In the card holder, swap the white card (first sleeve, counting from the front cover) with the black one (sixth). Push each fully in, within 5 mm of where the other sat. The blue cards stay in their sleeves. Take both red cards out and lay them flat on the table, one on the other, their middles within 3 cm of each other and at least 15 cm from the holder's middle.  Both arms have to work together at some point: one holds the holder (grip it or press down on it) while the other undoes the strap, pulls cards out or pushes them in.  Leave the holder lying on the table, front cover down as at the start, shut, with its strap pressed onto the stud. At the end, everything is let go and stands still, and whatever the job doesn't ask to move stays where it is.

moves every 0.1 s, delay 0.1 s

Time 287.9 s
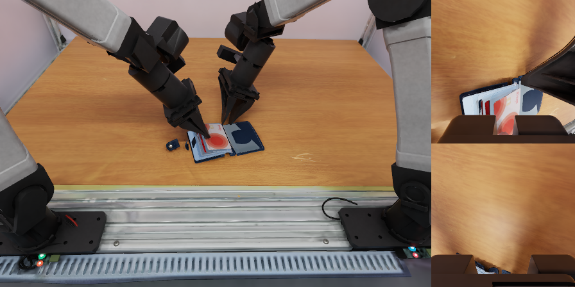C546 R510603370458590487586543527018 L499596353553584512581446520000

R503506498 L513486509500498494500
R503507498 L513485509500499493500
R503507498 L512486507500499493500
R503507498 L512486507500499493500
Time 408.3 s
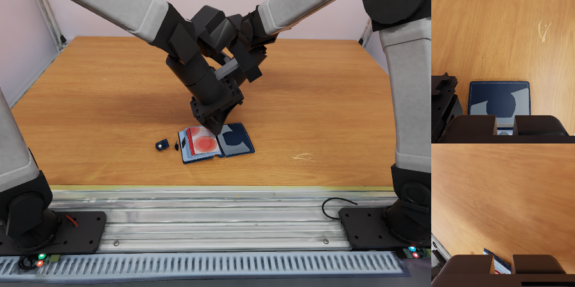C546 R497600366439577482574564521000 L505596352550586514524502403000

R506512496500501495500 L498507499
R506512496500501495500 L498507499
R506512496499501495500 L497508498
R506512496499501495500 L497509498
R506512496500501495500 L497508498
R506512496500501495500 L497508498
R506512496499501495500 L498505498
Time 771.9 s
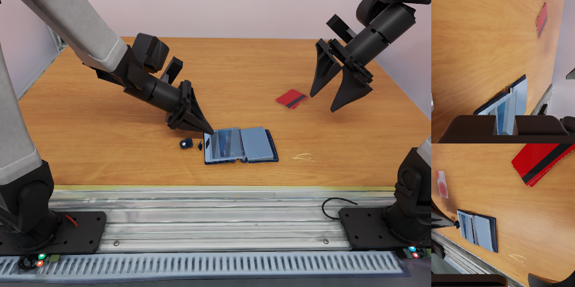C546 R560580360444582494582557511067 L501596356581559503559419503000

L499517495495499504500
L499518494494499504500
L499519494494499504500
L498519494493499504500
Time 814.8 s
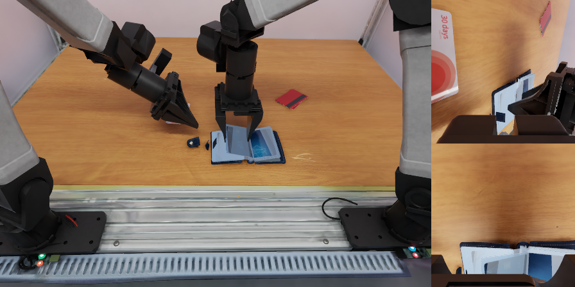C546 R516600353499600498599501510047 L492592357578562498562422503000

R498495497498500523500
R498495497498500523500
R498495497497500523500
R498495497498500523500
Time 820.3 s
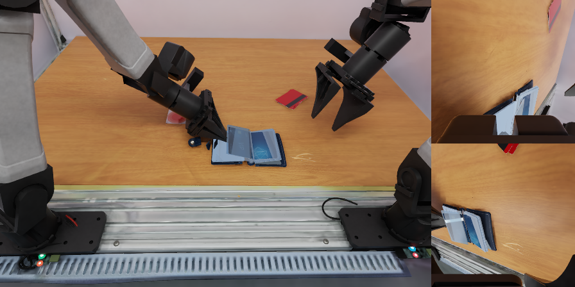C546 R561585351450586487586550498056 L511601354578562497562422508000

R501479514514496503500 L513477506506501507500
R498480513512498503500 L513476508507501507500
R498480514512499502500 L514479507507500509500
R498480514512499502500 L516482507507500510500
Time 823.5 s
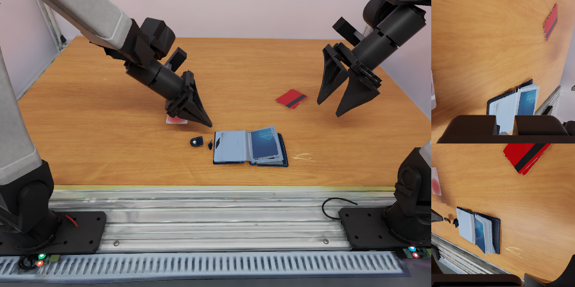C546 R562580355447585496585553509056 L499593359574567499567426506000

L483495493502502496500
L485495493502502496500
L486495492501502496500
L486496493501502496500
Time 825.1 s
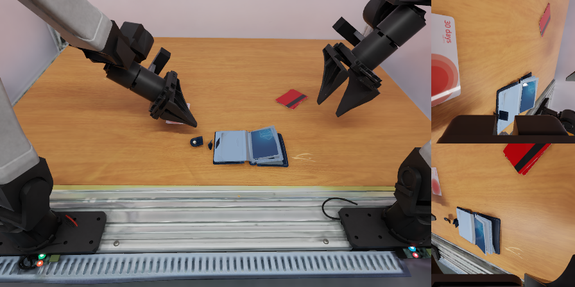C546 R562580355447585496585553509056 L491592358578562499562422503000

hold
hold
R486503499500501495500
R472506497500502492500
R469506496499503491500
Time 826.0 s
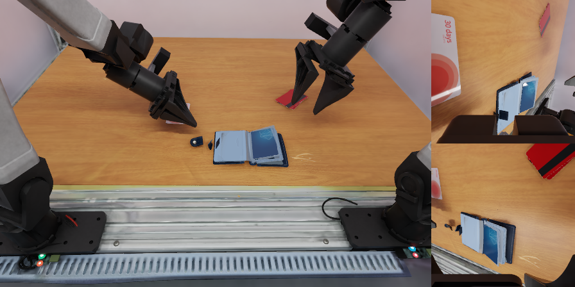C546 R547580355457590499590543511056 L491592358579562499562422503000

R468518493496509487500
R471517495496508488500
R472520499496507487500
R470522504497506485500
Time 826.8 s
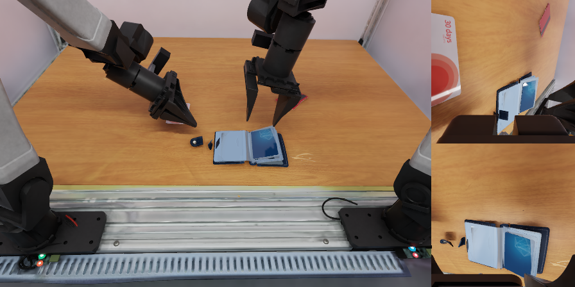C546 R527586352479598497598521506056 L491592358579562499562422503000

R479521501499504487500
R483520500499503488500
R484519501499503489500
R482520500499502490500
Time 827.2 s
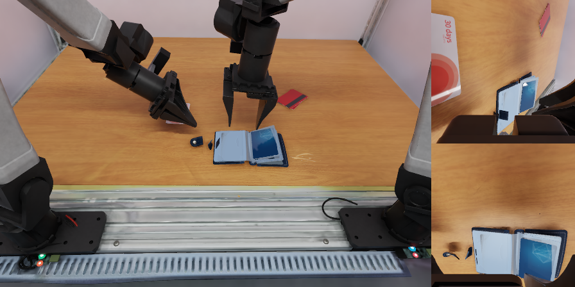C546 R517590353493600498600507504056 L491592358579562499562422503000

R485520497498501491500
R492517497498501493500
R496518497499501495500
R498519497498501496500
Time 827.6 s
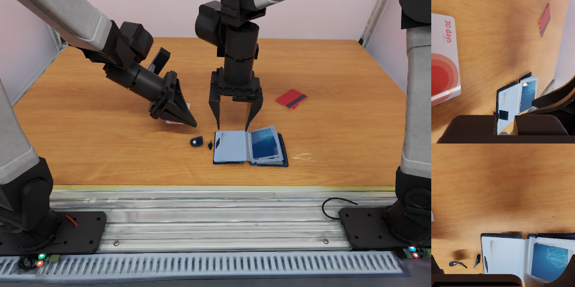C546 R513592354498600498600502503056 L491592358579562499562422503000

R499520495498500496500
R499523495498500496500
R498523495498500496500
R499525493497499496500
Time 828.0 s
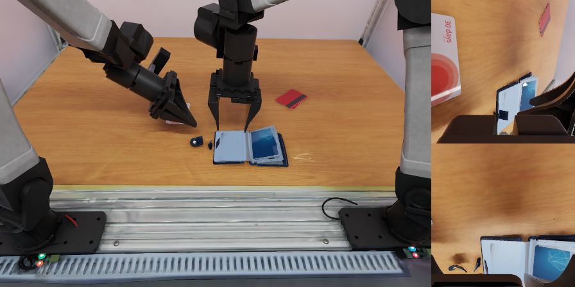C546 R512594354499600499600501502056 L491592358578562499562422503000

R500524493497499496500
R501521492497499496500
R503519491497499496500
R503519492497499496500
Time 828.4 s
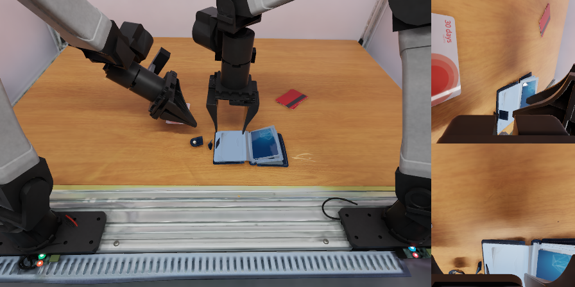C546 R512595355499600499600501502056 L491592358578562499562422503000

R503518491497499496500
R503518491496499496500
R504516491496500496500
R504511494497500497500
R502505497
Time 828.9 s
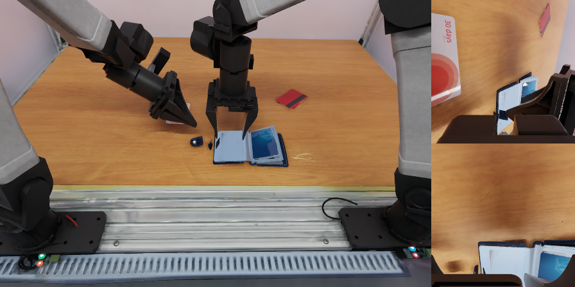C546 R512599353502600497600498502056 L491592358578562499562422503000

hold
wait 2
R500502499
R500505499499500499500
R500506498
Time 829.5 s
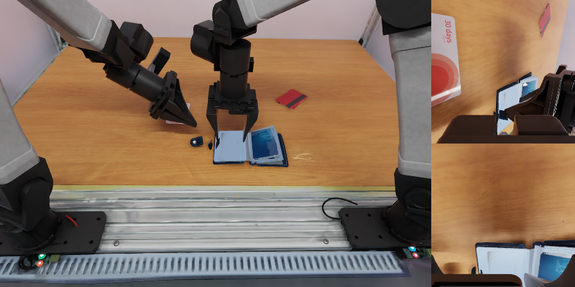C546 R512600353502600496600498502056 L491592358578562499562422503000

R500507498498500498500
R500506499
R500506499499500498500
R499503500
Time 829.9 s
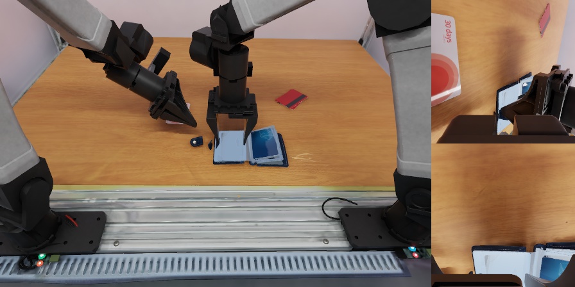C546 R513602352504600495600496502056 L491592358578562499562422503000

R499502500
R499502500
hold
hold
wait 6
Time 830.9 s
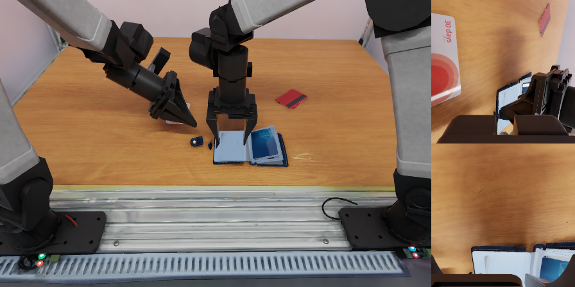C546 R513602352505600494600495502056 L491592358578562499562422503000

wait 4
R499502500
R500503500
R500503500499500499496
R500503500
R500503500
R501503500
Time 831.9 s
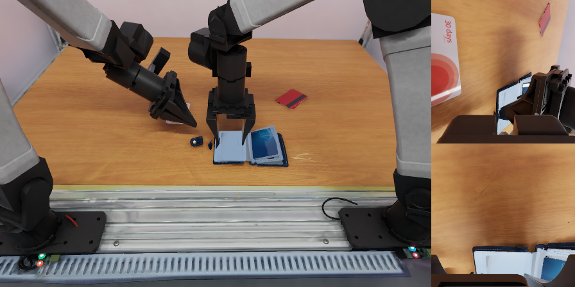C546 R512602352505600494600495503052 L491592358578562499562422503000

R501503500
R501503500
R501503500
R501503500
R501503500
R501503500
R501503500
R501503500500500500495
R501503500500500500495
R502503500499500499493
R502503500499500499494
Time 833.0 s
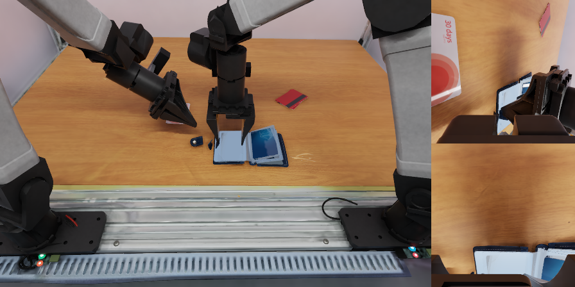C546 R512602352505600494600495503049 L491592358578562499562422503000

R502503500499500500495
R502503500
R502503500
R502503500
R502503500499500500505
R502503500
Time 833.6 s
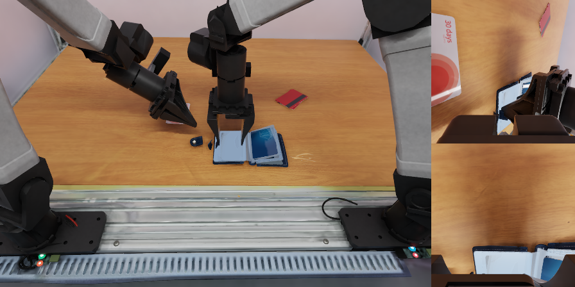C546 R512602352505600494600495503048 L491592358578562499562422503000

R502503500
R502503500
R502503500
R502503500
R502503500
R502503500
R502503500
R502503500
R502503500
R502503500
R502503500
R502503500
R502503500
R502503500
R502503500
R502503500
R502503500
R502503500
R501499500501500505500
R500495501503500510500
R501493500503500514500
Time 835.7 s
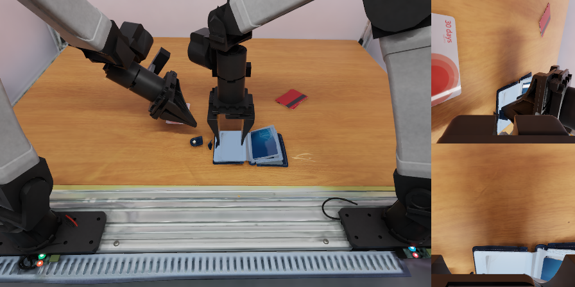C546 R512602352504600495600496503047 L491592358578562499562422503000

R501492500502500516500
R501490499500500518500
R502490499499500519500
R503488499499500522500
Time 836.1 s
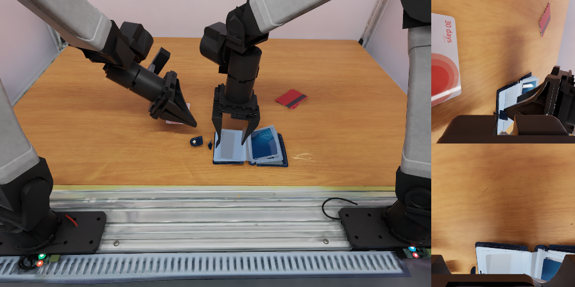C546 R512602352490599499599510503047 L491592358578562499562422503000

R504487499500500525500
R505486498500499526500 L511505498500502500500
R506486497500499526500 L522509496500504499500
R507487497500498524500 L530514495499505499500
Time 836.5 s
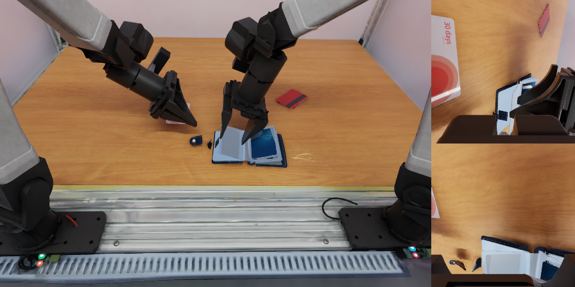C546 R512600352464593499593536501047 L492592358579561499561421501000

R507487497501498521500 L533518491496506500500
R508488496501497520500 L530518495496503500500
R508489496502498519500 L528514500
R509489497502498518500 L525512502
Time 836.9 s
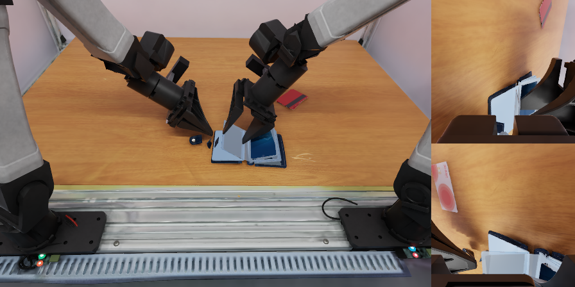C546 R513599352444583499583556500047 L501596356579560494560420498000

R509490496502498516500 L523512501
R508492497502498512500 L519511501
R507493497503498507500 L513508502
R507494497503499504500 L508505503
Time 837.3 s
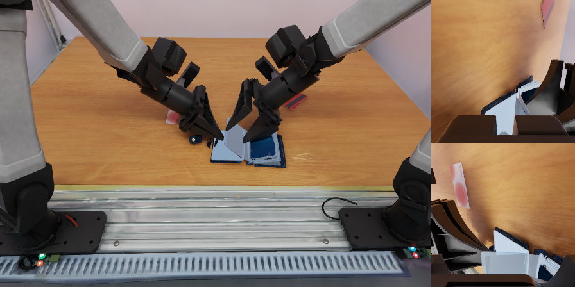C546 R514598352431573499573569500047 L507599355579560494560420499000

R506495497503499502500 L506506503
R506495497503499502500 L506508502499501501500
R506495497503499501500 L505510500
R506495497 L504512500498501502500
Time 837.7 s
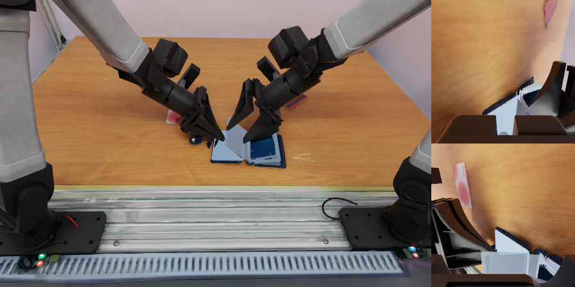C546 R514598352430571499571570501047 L507600355579561494561421500000

R504495500 L504512499497501502500
R502496502 L504512499497501502500
R500496503 L504509499
R500496503 L504509499
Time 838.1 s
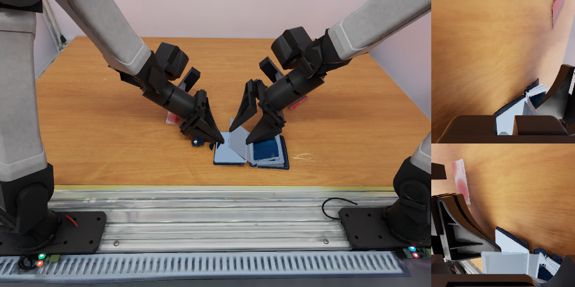C546 R516598351430571499571570502047 L507602355579561493562421502000

R499496503 L504509499
R499497503 L504509499
R499498503 L504509499
R499498503 L504509499
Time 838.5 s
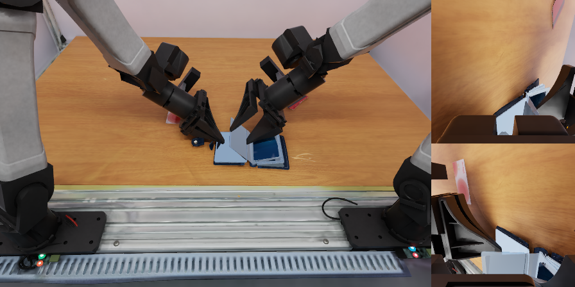C546 R516597351430571499571570502047 L507602355579561493561421503000

R500497502 L502509499
R500495502501500502500 L501508498
R501494502 L500508498
R502494502 L500508498
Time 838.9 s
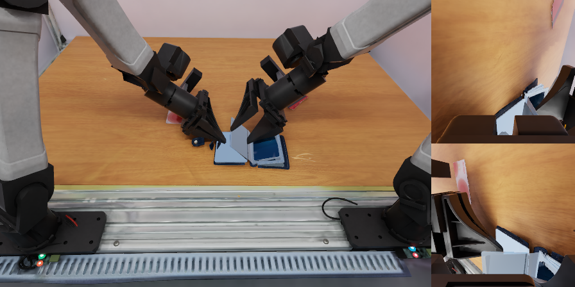C546 R516597351430571499571570502047 L508602355580560491560420503000

R501495502 L500507498
R500496501 L499507497
R499496501 L499507497
R498496501 L499507497
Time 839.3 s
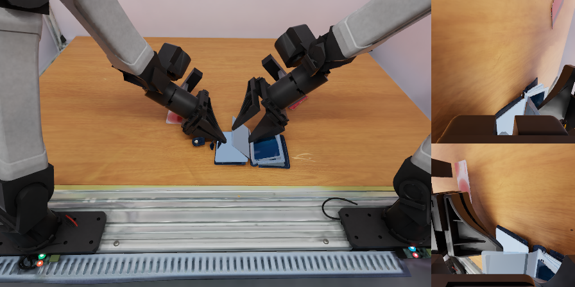C546 R517597351430571500571570503047 L508602356580560491560420503000

R498496501 L499507497
R498496501 L499507497
R498496501 L499507497
R498496501 L499507497
R498496501 L499507497
R498497501 L499507497
R498497501 L499507497
R499497501 L499507497
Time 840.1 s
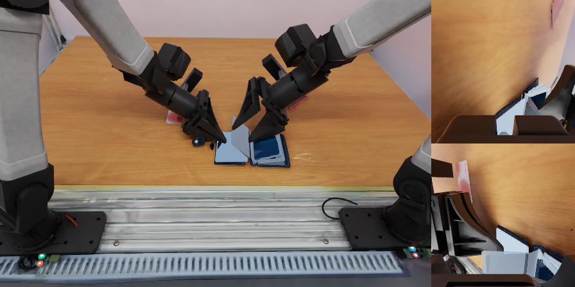C546 R517596351430571500571570503047 L508602356580560491560420503000

R499497501 L499507497
R498498500 L499507497
R498498500 L499507497
R498498500 L499507497
R499498500 L499507497
L499507497
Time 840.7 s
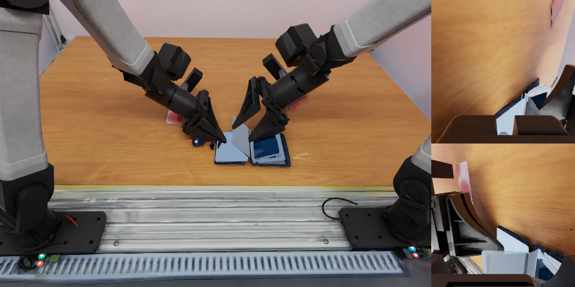C546 R517596351429571500571571503047 L508602356580560491560420503000

L499507497
L499507497
L499507497
L499507497
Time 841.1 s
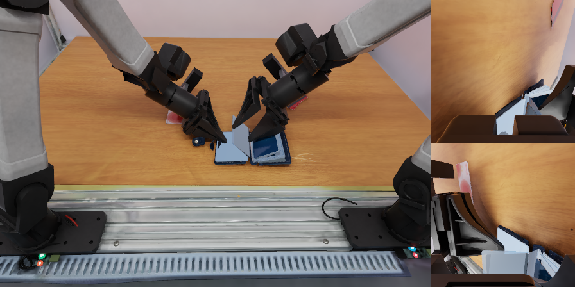C546 R517596351429571500571571503047 L508602356580560491560420503000

L499507497
R500499500500500508500 L499507497
R502498500501500515500 L499507497
R503498498499500513500 L498508497
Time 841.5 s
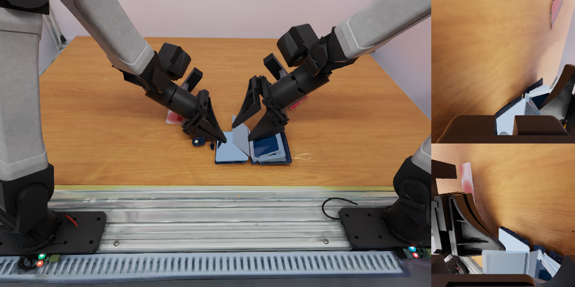C546 R517596352426567501567574504047 L509602356580560491560420503000

R502499497497500507500 L498508496
R500500497498500502500 L498508496
R500501497 L498508496500500503500
R500502497 L498508496500500503500
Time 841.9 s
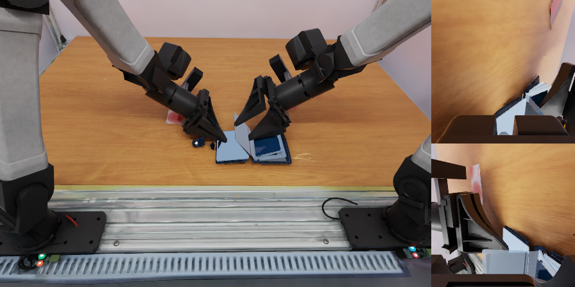C546 R517595352421561502561579504047 L509602356580560491560420503000

R500502497 L498508496500500503500
R500502497 L498509496500500503500
R500501497 L498508496500500503500
R500502497 L498508496500500503500
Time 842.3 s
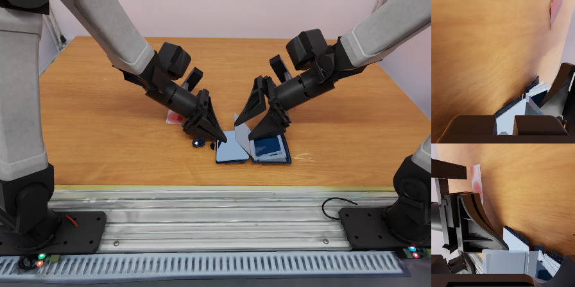C546 R517595352421561502561579504047 L509602356580560491560420503000

R500501497 L498508496500500503500
R500501497 L498508496500500503500
R500501498 L498508496500500503500
R500501498 L498508496500500503500
R500501498 L498508496500500503500
R500501498 L498508496500500503500
R500501498 L498509496500500503500
R500501498 L498508496500500503500
R500501498 L498509496500500503500
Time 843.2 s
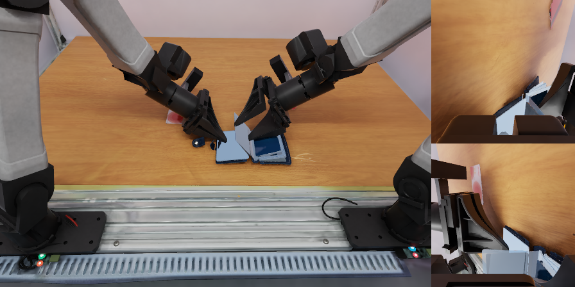C546 R517595352420561502561579504047 L509602356580560491560420503000

L498509496500500503500
L498509496500500503500
L498509496500500503500
R501501499 L498509496500500503500
R502501499 L498509496500500503500
R503500499499499499500 L498509496500500503500
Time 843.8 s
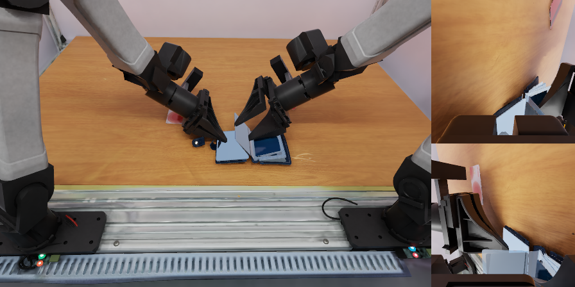C546 R517595352420561502561580503047 L509602356580560491560420503000

R504500499499499498500 L498509496500500503500
R503500499 L498508497500500503500
R501498502 L497508498
R500498503503499499500 L497508498
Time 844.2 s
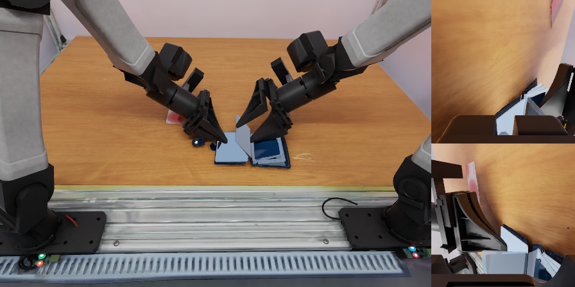C546 R518596351421561500561579500047 L509602355580560490560420503000

R500498503503499499500 L497508498
R500498503503499499500 L497508498
R500498503503499499514 L497507498
R500498503503499499500 L497507498
R500498505504499500496 L497507499
R501501508505501498490 L497507499
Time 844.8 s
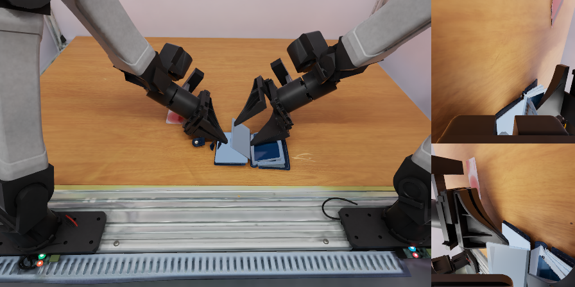C546 R518595350420560498560580500057 L509602355580560490560420503000

R501502507505501497496 L497507499
R501503506504501497500 L497507499
R502503506503501498500 L497507499
R502504504502501498505 L497507499
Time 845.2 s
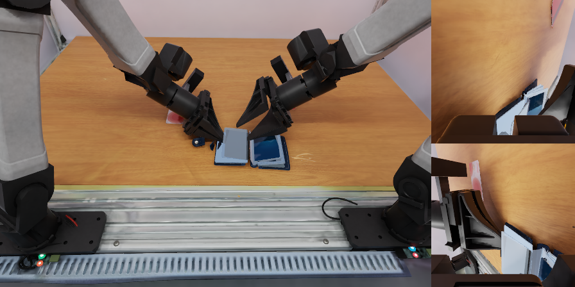C546 R518594351420561500561580502044 L509602355580560490560420503000

R501503502 L497507499
R500502501 L497507499
L497507499
R500500500 L497507499
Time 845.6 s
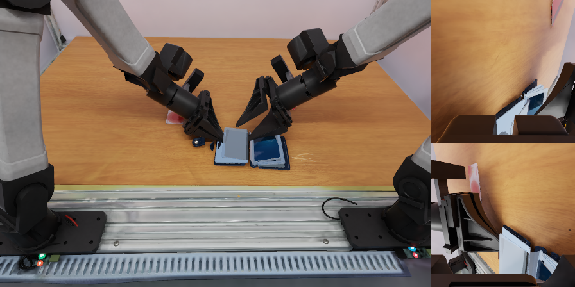C546 R518595352421562501562579503045 L509602355580560490560420503000

R501499500 L497507499
R501498499 L497507499
R500497499 L497507499
R500497499 L497507499
R500497500 L497507499
R500498499 L497507499
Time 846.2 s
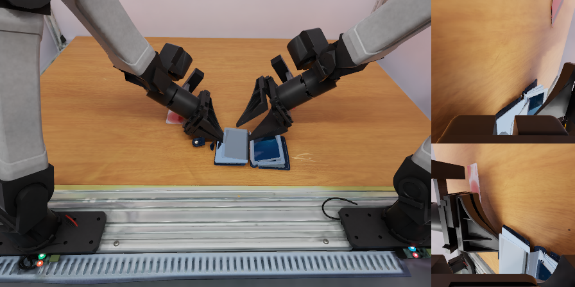C546 R518595352422562501562578503045 L509602355580560490560420503000

R500498499 L497507499
R500498499 L497507499
L497507499
L497507499
L497507499
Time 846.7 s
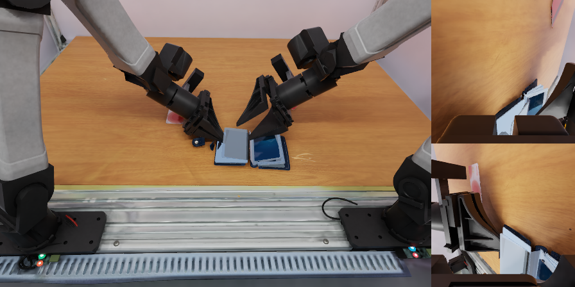C546 R518594352421562501562578503045 L509602355580560490560420503000

L497507499
L497507499
L497507499
L497507499
L497507499
L497507499
L497507499
L497507499
L497507499
R502494499500500497512 L497505499
R504488498500500494512 L497503500502500502500
R501490502502500488505 L498501500
R497496507504500483500 L498499501503499501500
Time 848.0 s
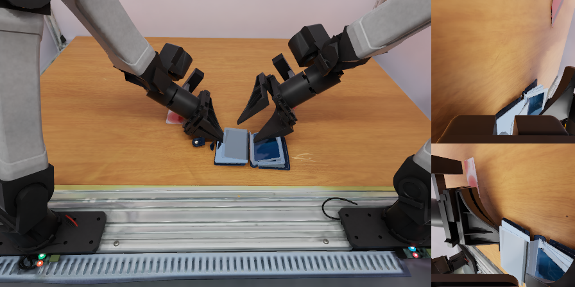C546 R520592349424565498565576499059 L509602355580560490560420503000

R495504506504500478500 L494498501503499500500
R497508506503500475500 L489498501504499500500
R499511508503501474500 L485497501504500499500
R499514509503502474500 L481496500504500498500
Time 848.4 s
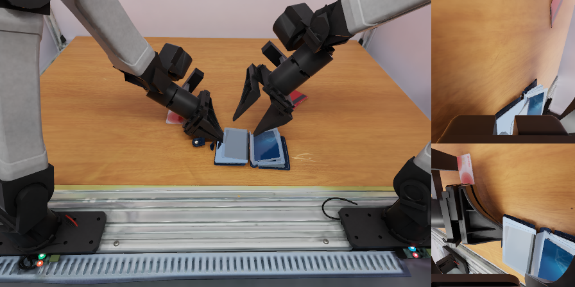C546 R518588349438579496579562502058 L509602355580560491560420502000

R500518508502503473500 L479492500503500499500
R500518506501503472500 L478487501
R500519508501503473500 L480482502
R500520509501504475500 L483478504504500499500
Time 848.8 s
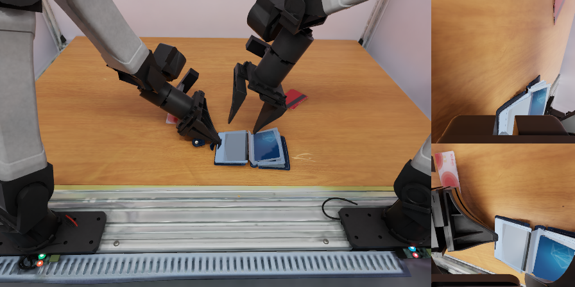C546 R517588349460592496592540504058 L505602354578561490562422502000

R502521508501504476500 L482474507505500498500
R502520507501504478500 L482470510506500496500
R502518506502503482500 L486470513507500494500
R501516506502503485500 L489470514508501493500
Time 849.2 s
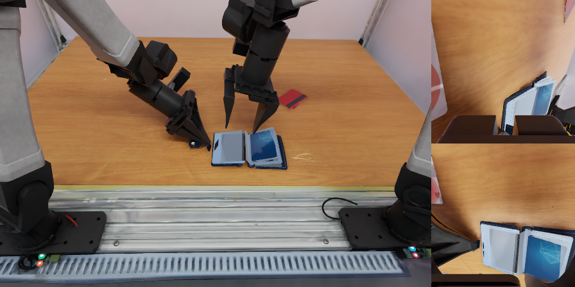C546 R516590350480598496598520504058 L498601353575566489566425505000

R502515504501502486500 L492469513508501493500
R501515504500502488500 L493469514508501492500
R501515503500502489500 L494468515508501492500
R501515502500502489500 L495468516508500492500
